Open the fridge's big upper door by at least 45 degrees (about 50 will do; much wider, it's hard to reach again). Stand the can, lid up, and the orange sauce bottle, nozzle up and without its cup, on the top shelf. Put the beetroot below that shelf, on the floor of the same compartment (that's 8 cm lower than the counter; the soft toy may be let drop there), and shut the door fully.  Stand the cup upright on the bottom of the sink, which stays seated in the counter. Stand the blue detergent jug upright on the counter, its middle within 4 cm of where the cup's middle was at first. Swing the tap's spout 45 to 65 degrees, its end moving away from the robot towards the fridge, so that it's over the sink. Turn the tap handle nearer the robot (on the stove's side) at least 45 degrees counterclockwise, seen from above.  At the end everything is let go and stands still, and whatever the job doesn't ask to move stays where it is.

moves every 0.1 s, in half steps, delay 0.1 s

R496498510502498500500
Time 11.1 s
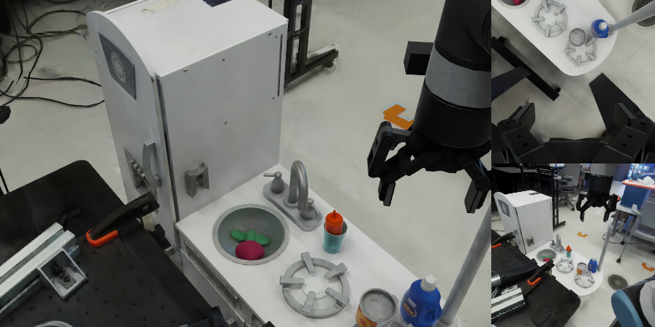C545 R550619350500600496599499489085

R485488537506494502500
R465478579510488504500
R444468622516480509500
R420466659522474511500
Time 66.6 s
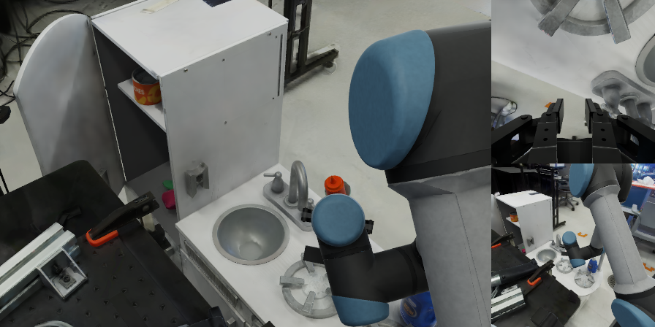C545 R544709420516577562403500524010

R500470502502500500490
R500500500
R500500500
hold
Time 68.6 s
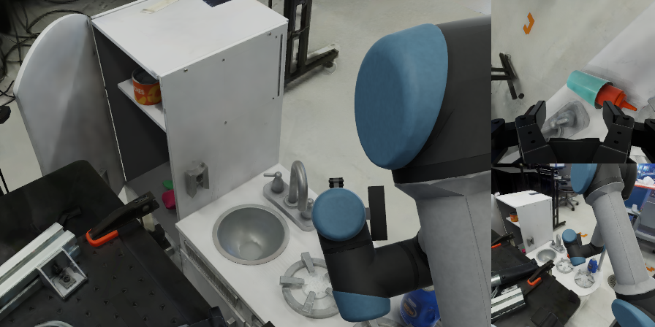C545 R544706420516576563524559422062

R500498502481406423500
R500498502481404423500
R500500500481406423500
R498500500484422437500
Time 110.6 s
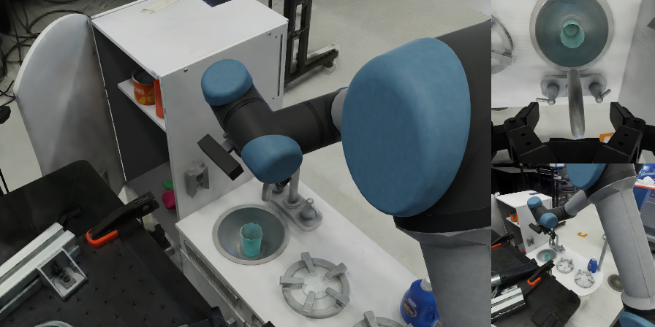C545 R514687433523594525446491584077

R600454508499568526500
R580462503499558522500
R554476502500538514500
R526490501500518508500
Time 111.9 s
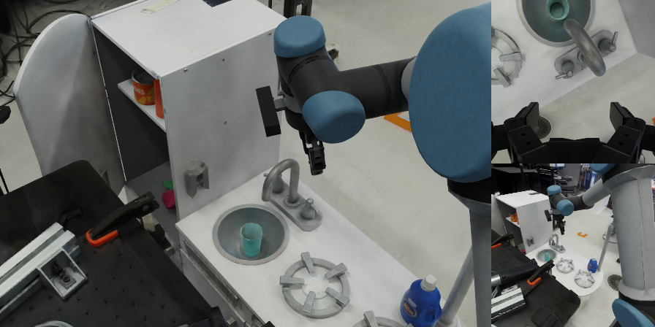C545 R530680434516597517485486598077

R534600507495556532500
R546634508490578544500
R546638504488584546500
R540618499487576540500
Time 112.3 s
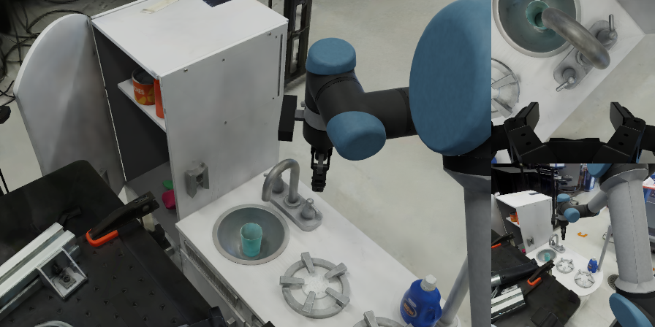C545 R537699435498600509529492595077

R528580497491552528500
R514540496496526514500
R504516496498508504500
R500508496
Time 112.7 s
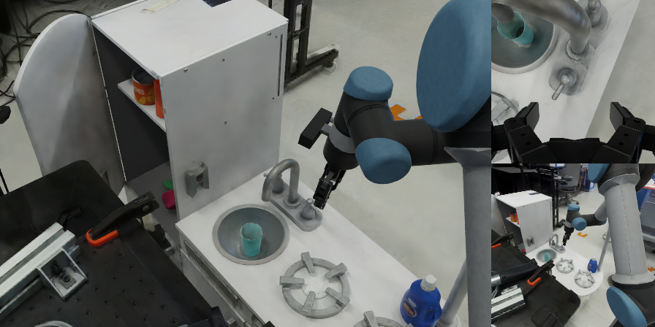C545 R540708435488599508551499586077

R500508496
R500508498
R500508498
R500506498
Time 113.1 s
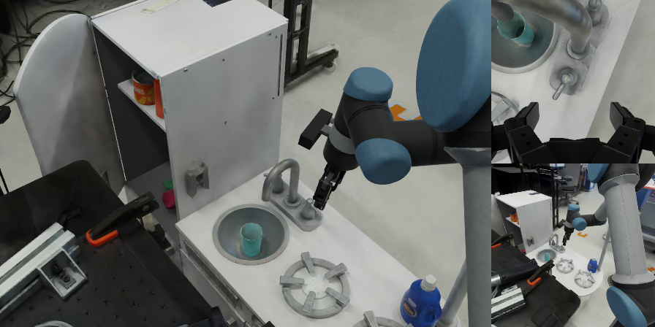C545 R540709435488599507551500586077

hold
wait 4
R500512502
R498522504
R498532506
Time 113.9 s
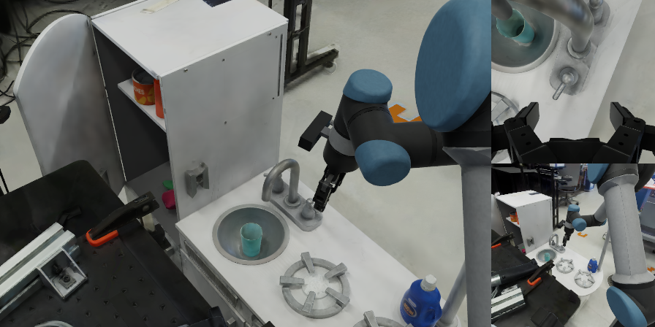C545 R540711435488599507551500586077

R498532508
R498532508
R496532508
R496524506
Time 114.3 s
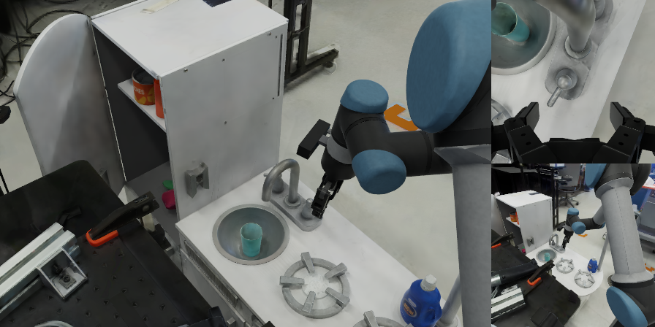C545 R540717436488599507551501586077

R502514512
R509504520
R511500524
R511498524
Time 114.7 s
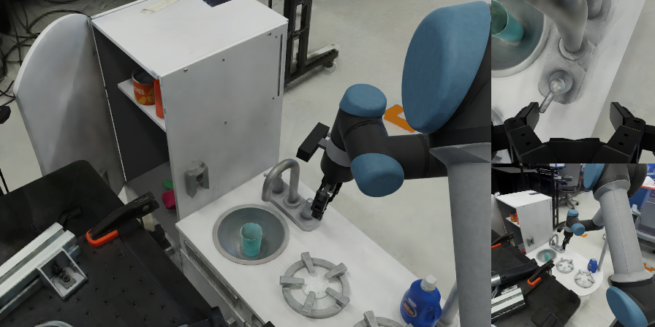C545 R541719439488599507551500586077

R511498522
R513498522
R511500518
R509500518
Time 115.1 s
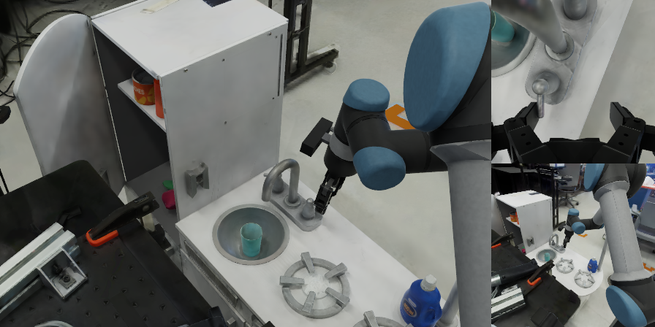C545 R542719442488599507551500586077

R508500514
R508498514
R506486506
R504476500
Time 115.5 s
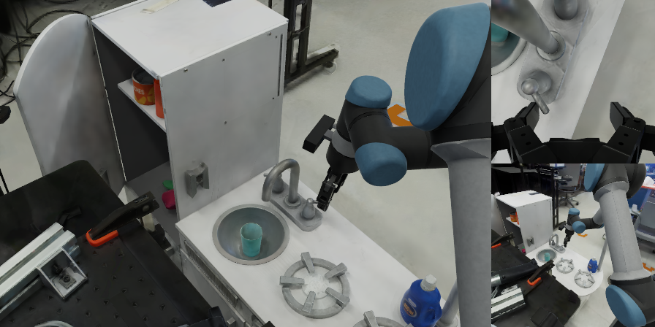C545 R544719444488599507551500586077

R502466496
R502464494
R502462494
R502460494
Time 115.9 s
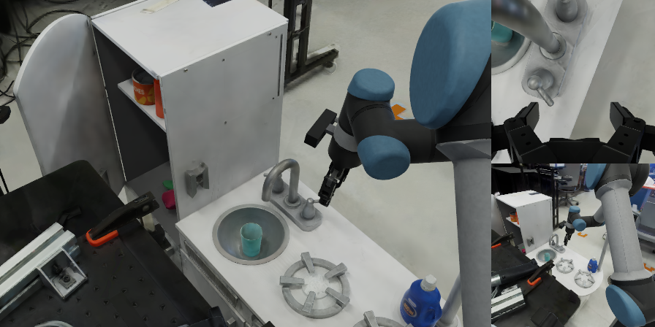C545 R544714443488599506551500586077

R502462496
R500474498
R500486498
R500494500
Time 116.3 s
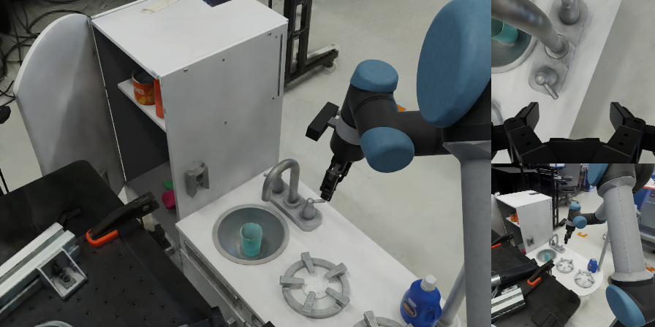C545 R544710442488599507551500586077

R500494500
R500492500
R500492500
R500494500
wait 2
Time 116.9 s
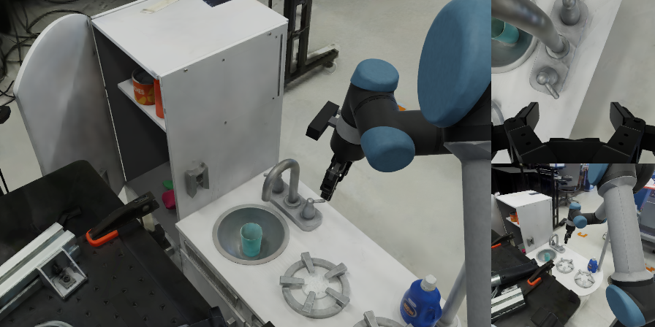C545 R544709442488599507551500586077

hold
R511488484498498496500
R536460437494496490500
R569426370489492480500
R593406315485490473500
R597410293483488471500
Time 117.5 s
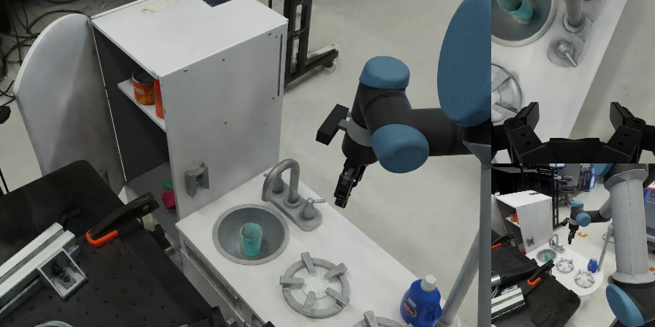C545 R554699423498600501547501588077

R585428309483490475500
R557454362489492484500
R526480435494496492500
R509496482
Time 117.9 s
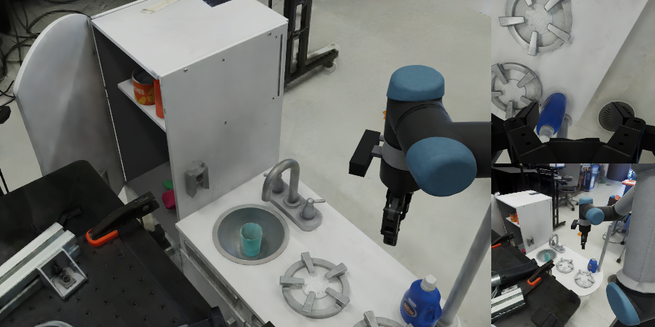C545 R565689396509599493543502590077

hold
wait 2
R517518467498494492500
R547544404495482478500
R560552376493476474500
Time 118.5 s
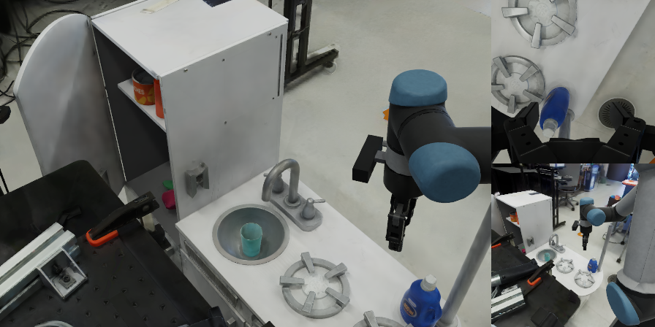C545 R569692390515599492539501592077

R541530417495484482500
R513508476500494494500
hold
hold
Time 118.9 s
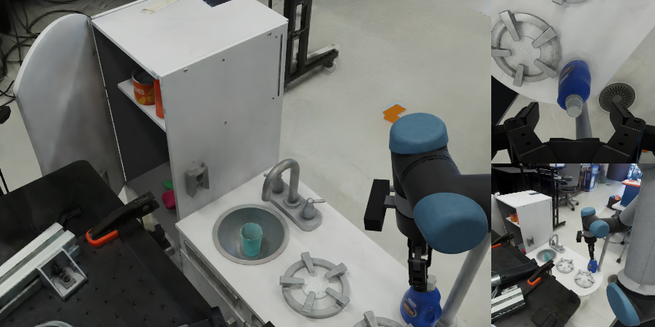C545 R574696380523597492533500595077

hold
hold
R502510500
R504522498
R506532496
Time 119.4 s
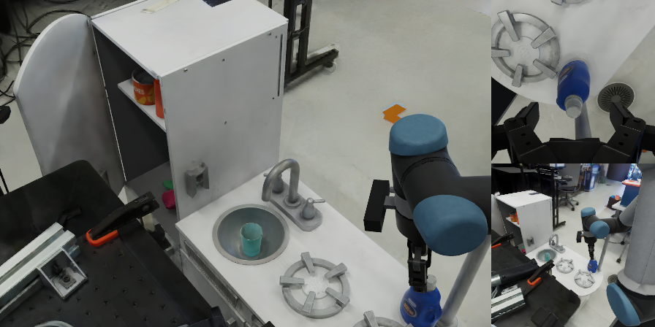C545 R574697380523597493532499595077

R508534496
R508536496
R510536494
R508536494
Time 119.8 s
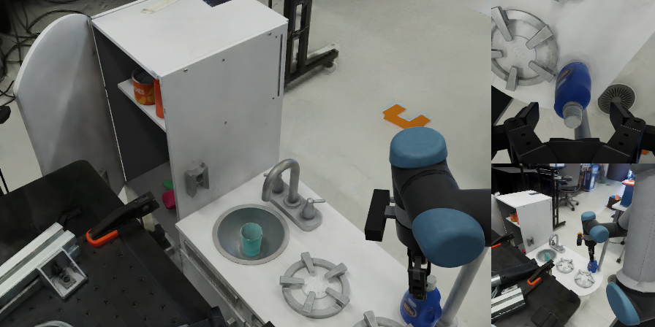C545 R575703379523597493532499595077

R506526496
R506526496
R508528494
R508536494
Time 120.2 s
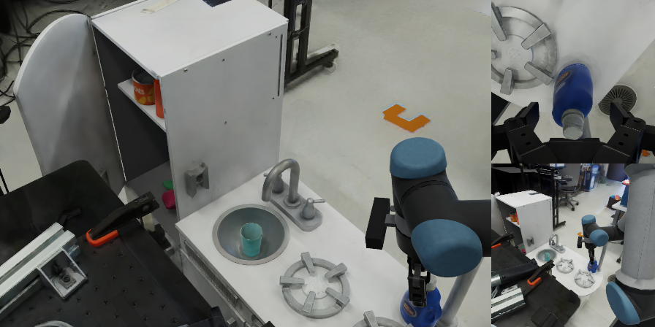C545 R576707379523597493532499595077

R508536494
R506532496
R508526494
R506522496
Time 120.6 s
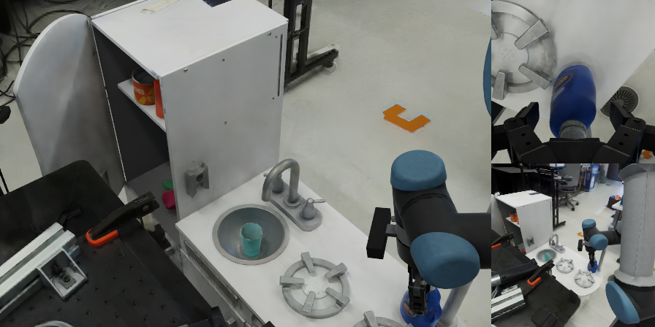C545 R577713379523597493532499595077

R504514496
R502508498
R502502498
R502500498
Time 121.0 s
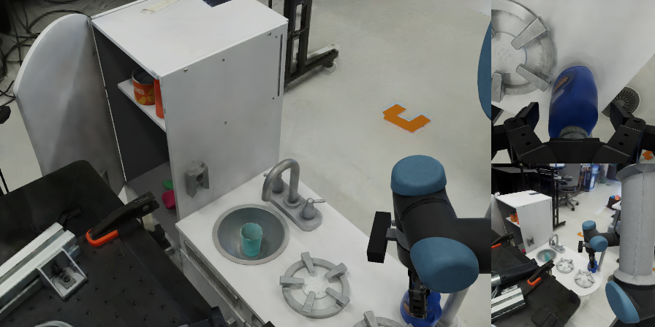C545 R578714379523597493532499595077

R502496498498502500460
R500492498498502500460
R500490500500500500460
R500490502502500500460
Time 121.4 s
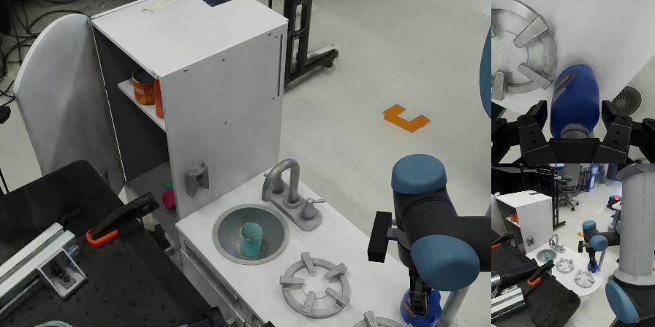C545 R578713378523597491533500594049

R500490502502500500460
R500488502500500500460
R500480502500500500460
R500470502
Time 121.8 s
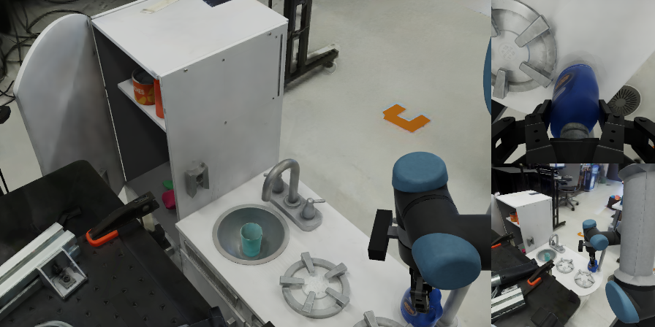C545 R578712378523597491533501594049

R500464504
R500462504
R500464504
R500462504
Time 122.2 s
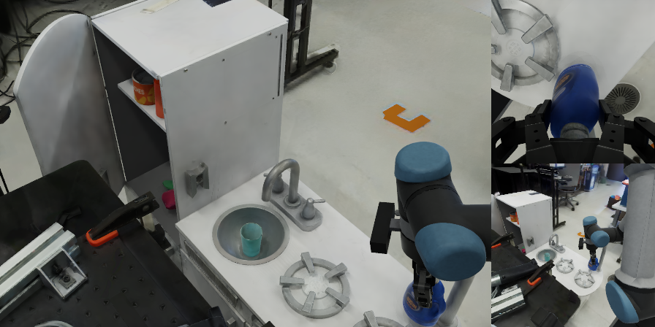C545 R578706378523597491533501594049

R500462504
R500474506
R500486506
R500496506
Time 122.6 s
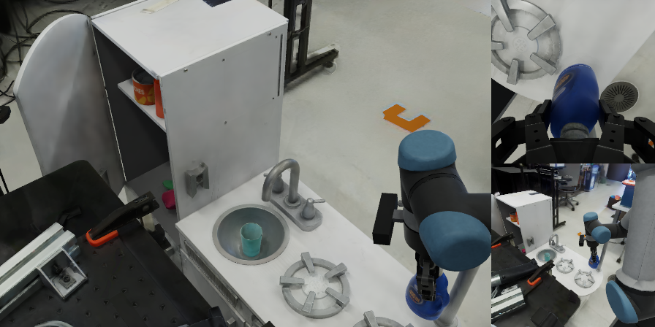C545 R578702378523597491533500594049

R500496504
R500496504
R500496504
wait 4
R473476529506498498490
R415424575518492495490
R387400592524490495490
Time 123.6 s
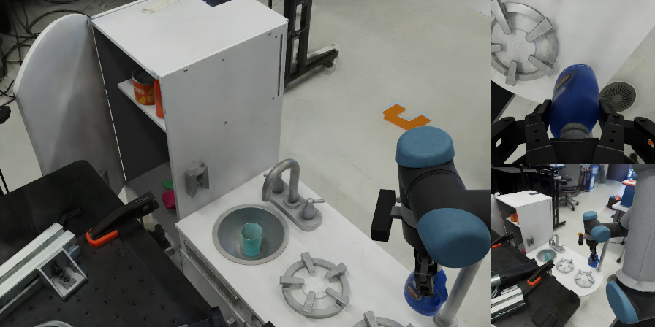C545 R573697383524597496532496595049

R420430557518494497490
R473478515506498500490
hold
hold
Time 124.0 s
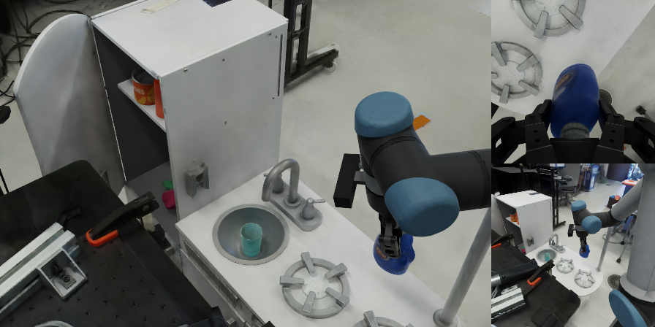C545 R563688390526597504529488595049

hold
hold
R494504514
R474516553494498500490
R449532598490496502490
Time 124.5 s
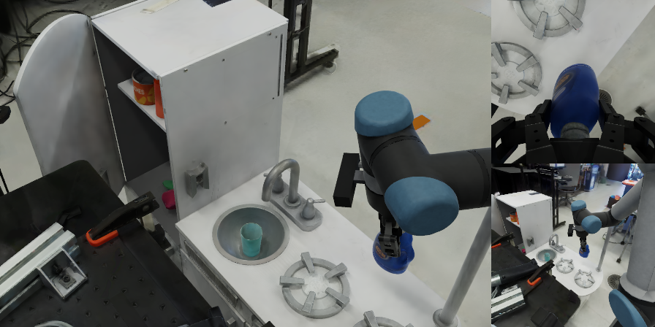C545 R562688393526597504528489595049

R425552629486494504490
R417564631484494503490
R424566613486494504490
R447552574490496502490
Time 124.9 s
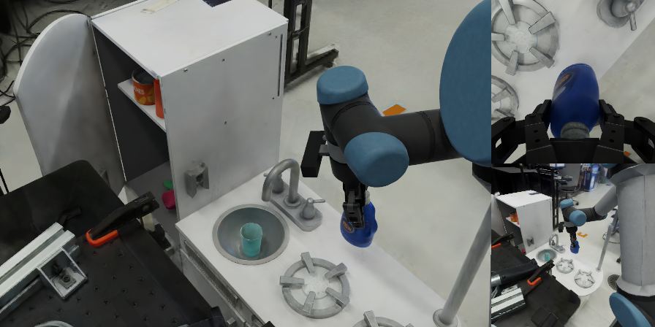C545 R548698416524597496525498597049

R475530531
R492514506
R498506496
R498506498
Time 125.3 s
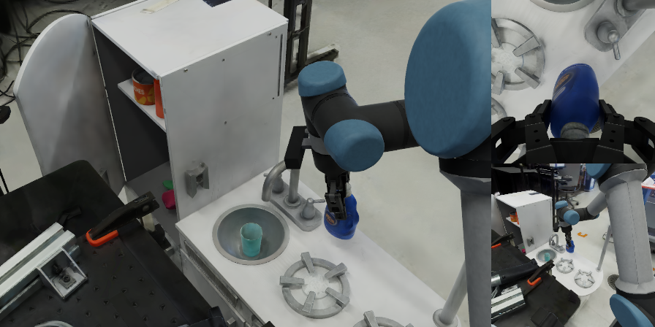C545 R545701421523597495524499597049

R498506498
R498506498
R498504498
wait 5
R500512500
R500524500
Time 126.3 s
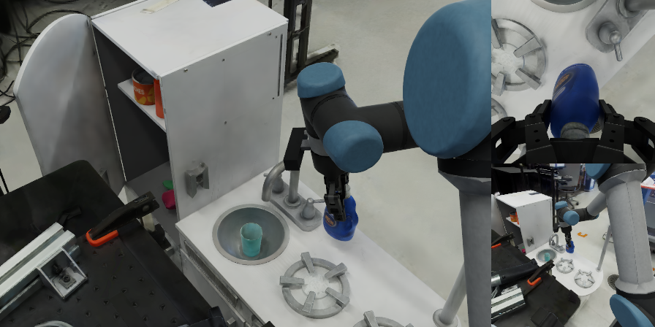C545 R545702420524597494524500597049

R500534502
R502534500
R502534500
R502534500
